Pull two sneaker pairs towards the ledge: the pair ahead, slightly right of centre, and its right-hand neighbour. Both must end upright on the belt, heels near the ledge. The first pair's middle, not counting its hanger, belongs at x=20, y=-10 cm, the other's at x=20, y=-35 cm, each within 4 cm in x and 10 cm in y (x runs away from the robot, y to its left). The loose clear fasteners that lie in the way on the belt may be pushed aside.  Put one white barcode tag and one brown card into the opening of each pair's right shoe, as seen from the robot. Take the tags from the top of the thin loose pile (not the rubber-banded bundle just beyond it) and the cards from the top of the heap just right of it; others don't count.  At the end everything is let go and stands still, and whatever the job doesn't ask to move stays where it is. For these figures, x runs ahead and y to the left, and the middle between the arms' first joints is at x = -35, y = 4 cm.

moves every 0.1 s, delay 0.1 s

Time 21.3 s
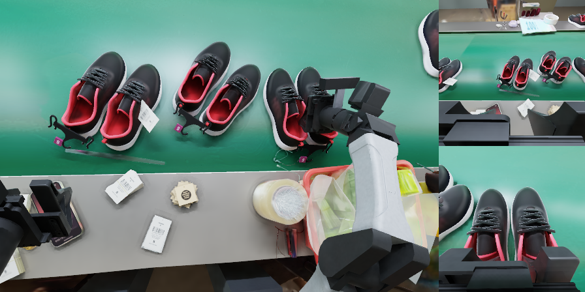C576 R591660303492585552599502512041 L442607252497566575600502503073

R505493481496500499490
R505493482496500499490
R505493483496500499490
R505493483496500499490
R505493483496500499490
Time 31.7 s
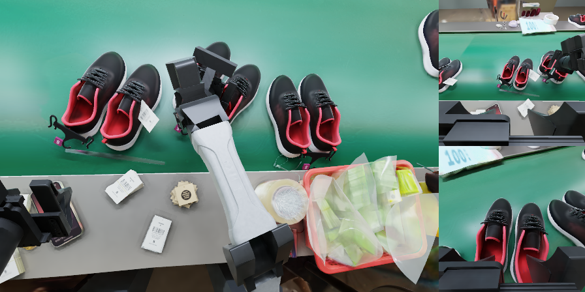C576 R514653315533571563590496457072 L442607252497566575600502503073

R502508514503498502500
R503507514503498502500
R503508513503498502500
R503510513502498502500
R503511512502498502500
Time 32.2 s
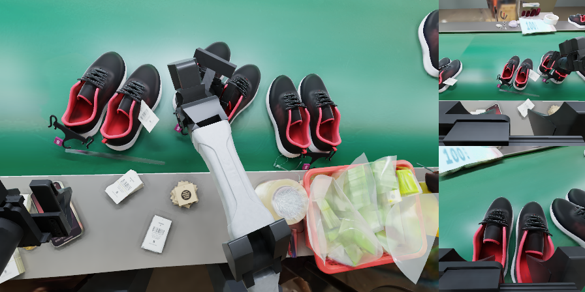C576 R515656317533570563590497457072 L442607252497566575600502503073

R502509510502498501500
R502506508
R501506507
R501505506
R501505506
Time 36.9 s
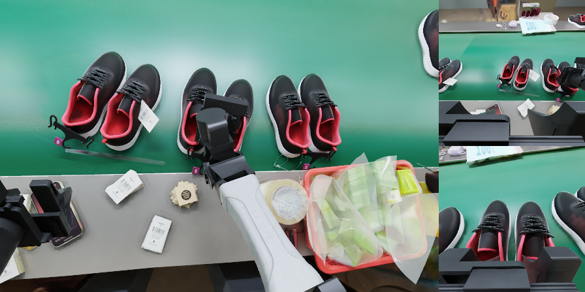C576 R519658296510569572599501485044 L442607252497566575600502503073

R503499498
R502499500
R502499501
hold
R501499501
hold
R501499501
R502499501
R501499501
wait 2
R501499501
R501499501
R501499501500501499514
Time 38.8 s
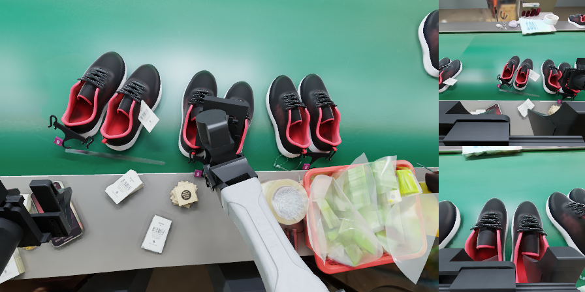C576 R521656292513572569599495486056 L442607252497566575600502503073

R488449508517501510500
R487469508513500509500
R483487504507500509500
R480493500503500509500
R473492489497501510494
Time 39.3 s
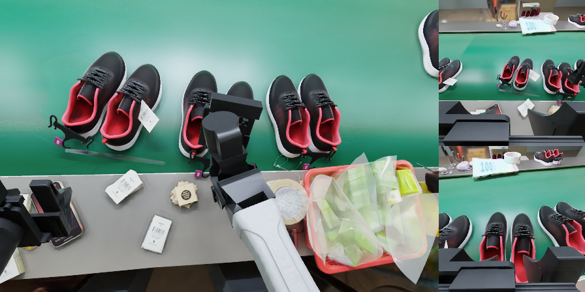C576 R522640291513565575599498485057 L442607252497566575600502503073

R467490479493503512494
R469486487496504513500
R468484486496506513496
R468486482493507514493
R470486486495507513500
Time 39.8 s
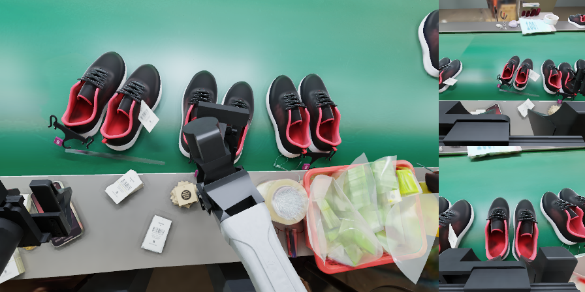C576 R517642281513575565599495485044 L442607252497566575600502503073

R466490481492507513496
R464495476489507514494
R466497482491507513500
R463502479488507514496
R460508475485507514493
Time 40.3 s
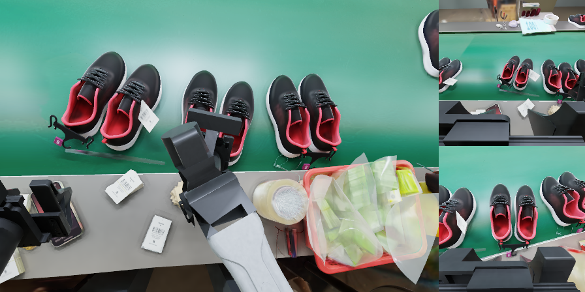C576 R511637269515584552598494481041 L442607252497566575600502503073

R462511480487507513500
R460513476485507513496
R458513473484507514494
R460511480487507514500
R458512478487507515496
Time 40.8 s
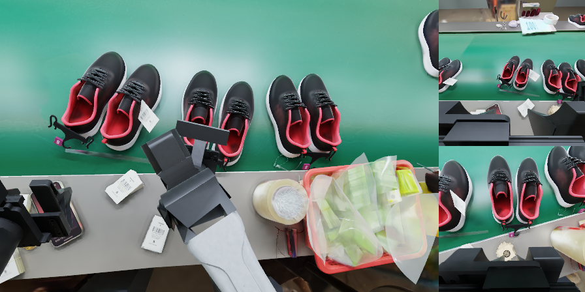C576 R505637256515594531597492478029 L442607252497566575600502503073

R456515476487508516493
R456515480488508516500
R454518478489508518500
R453521477489508519500
R454523476490508519500
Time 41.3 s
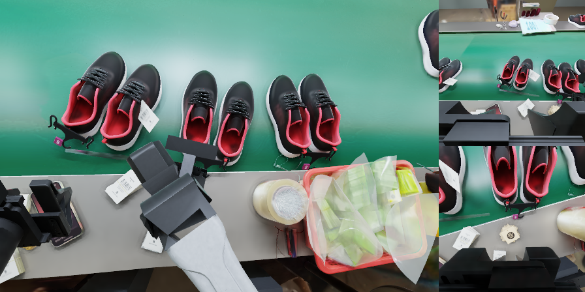C576 R498639244510598514597493477022 L442607252497566575600502503073

R459518485494507517500
R460514492497507517500
R460510497500508518500
R460511498501508519500
R460508500502508519500
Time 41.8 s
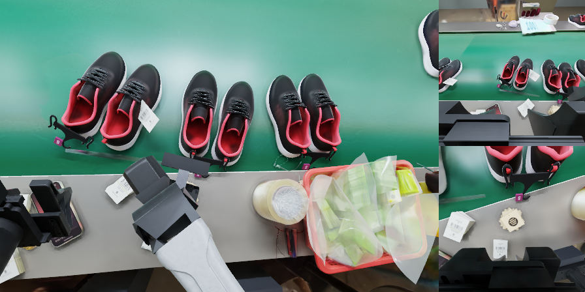C576 R494646233507600500597494476022 L442607252497566575600502503073

R459504505504507519500
R460501508505507519500
R461501509506507519500
R463501508505507518500
R463501508505507517500
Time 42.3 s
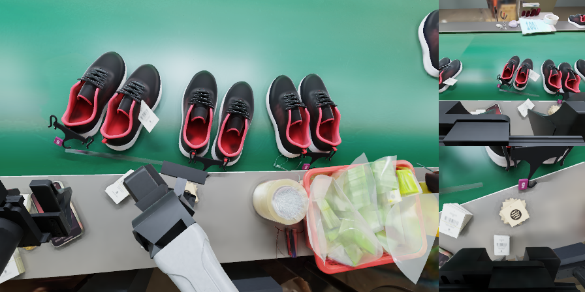C576 R491649228502600495597497474022 L442607252497566575600502503073

R463501509505507517500
R465500511505507516500
R467499512506506516500
R468497514506506515500
R469497514506506515500
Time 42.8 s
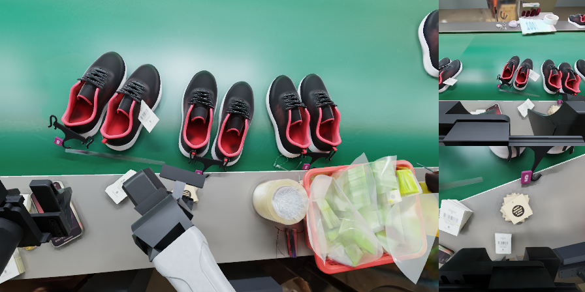C576 R490650226500600494596499473022 L442607252497566575600502503073

R469497514506506514500
R470497514506506514500
R472498514506505513500
R477498514506504511500
R482500514506502508500
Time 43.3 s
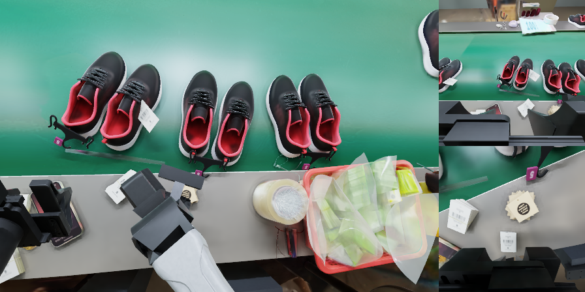C576 R486649227493600495595505469022 L442607252497566575600502503073

R488500512505501506500
R492501509504500504500
R496501506503500502500
R499501504
R501500501
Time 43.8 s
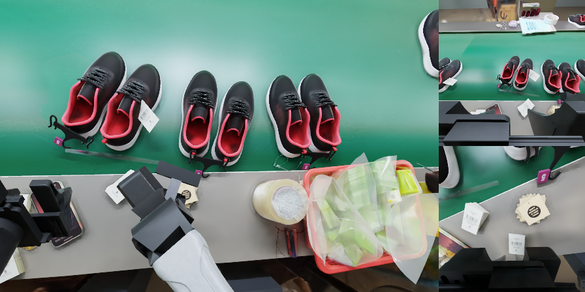C576 R482649229486599499594513468022 L442607252497566575600502503073

R502500500
R503500500
R503500500
R503500499
R502500499
R503500500
R502501500
R502501499
R502500499
R502501499
hold
R504511500496500496500
R507519500493500494500
R508524501492500493500
R507528501491499492500
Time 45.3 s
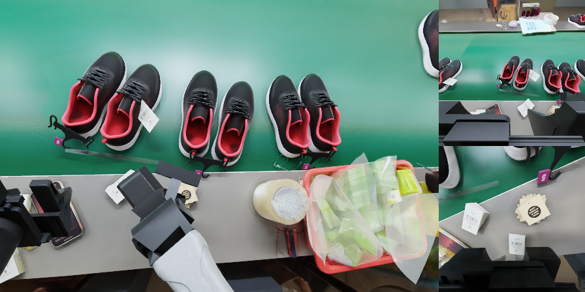C576 R482649230486599499594513468022 L442607252497566575600502503073

R506526503492499493500
R505521505493500494500
R504516506495500496500
R504515506496500496500
R504515505496500496500
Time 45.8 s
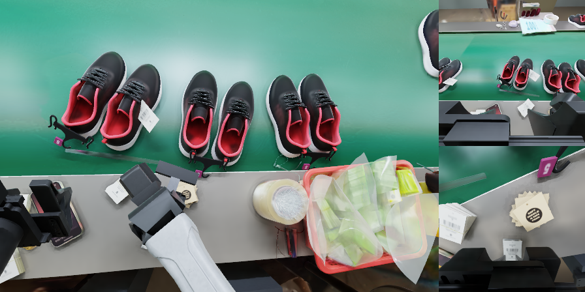C576 R483657228493599491595503468022 L442607252497566575600502503073

R503514505496500497500
R503515504496500496500
R503515504496501496500
R502514505497501497500
R502512505497501497500
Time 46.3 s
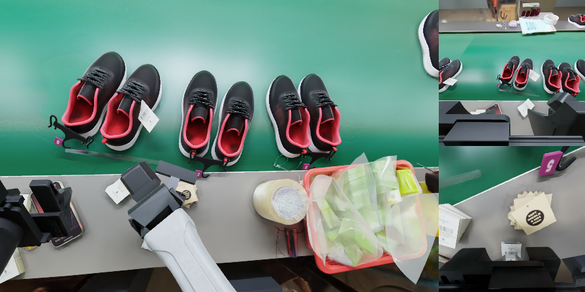C576 R484659228495599488595501469022 L442607252497566575600502503073

R502510506498501498500
R502509506
R502509506
R502509506
R502508505
R501505503
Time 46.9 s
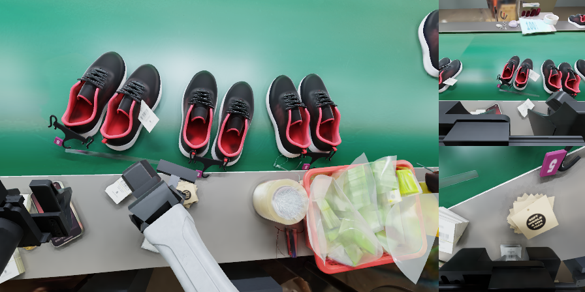C576 R484661229496599487595499468022 L442607252497566575600502503073

hold
R500503500
R501504500499499499500
R501504500
R501504500
R501504499
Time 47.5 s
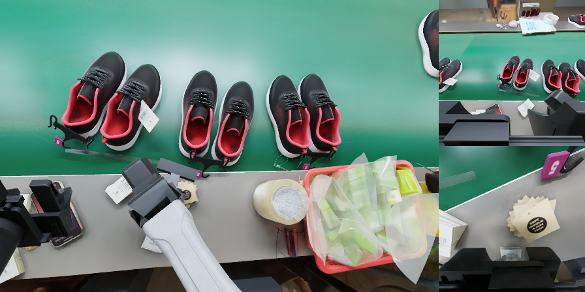C576 R484661229497599486595498468022 L442607252497566575600502503073

R501504499
R501504499
R501503499
R502503499
R502503499
R501503499
R498480503505500504500
R495458507511500509500
R495459507511500508500
R495462506510500508500
R496472504507501506500
R497482501504501504500
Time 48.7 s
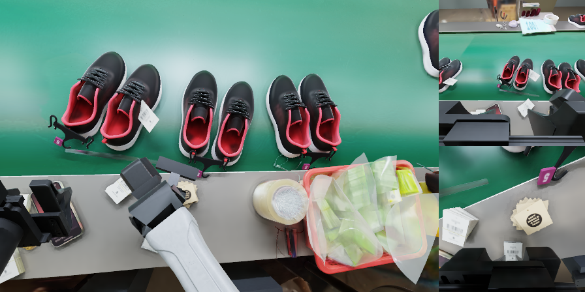C576 R484656231494599491595503469022 L442607252497566575600502503073

R498484501504501504540
R498485501504501504540
R499492500502500502529
R500502498499500500507
R501511497497500498500
